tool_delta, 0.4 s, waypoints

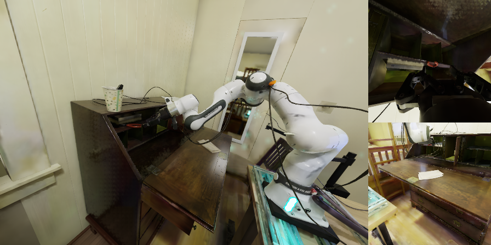R -195 275 664, -81 58 -8, 11 2 -99, 78. Camera 435, 5 32 94, 99 -17 0

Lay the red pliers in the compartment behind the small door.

R486487550487488496501
